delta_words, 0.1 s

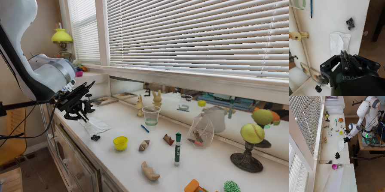R -303 306 666, 33 89 32, -63 46 -62, 9. Camera 366, 0 27 96, 100 2 0

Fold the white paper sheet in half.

R right 0 tipaway 0 close 9
